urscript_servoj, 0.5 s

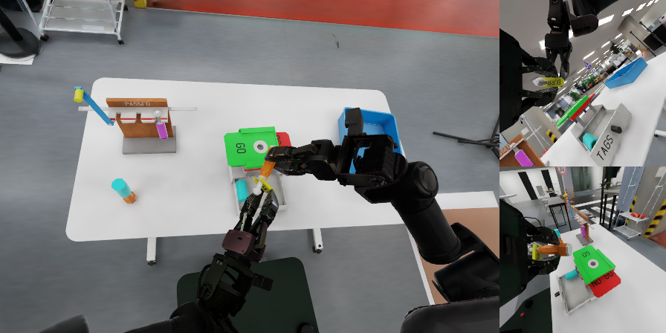R joints -16 -28 23 -121 -135 20 -72, 424 -3 261, 35 62 -70, -35 -61 -71, 26. L joints -24 51 -96 -116 -116 56 -21, 354 17 239, 84 -54 0, 36 57 -74, 25. Camera 176 188 850, 37 -21 -91, -16 -97 16
servoj([-0.2877, -0.4969, 0.3996, -2.1169, -2.3600, 0.3545, -1.2619]) # right
rq_move(185) # right
servoj([-0.4168, 0.8885, -1.6825, -2.0331, -2.0216, 0.9815, -0.3659]) # left
rq_move(187) # left

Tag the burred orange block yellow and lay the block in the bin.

servoj([-0.2878, -0.4969, 0.4000, -2.1161, -2.3585, 0.3548, -1.2619]) # right
rq_move(255) # right
servoj([-0.4117, 0.8874, -1.6854, -2.0594, -1.9225, 1.0234, -0.2878]) # left
rq_move(255) # left
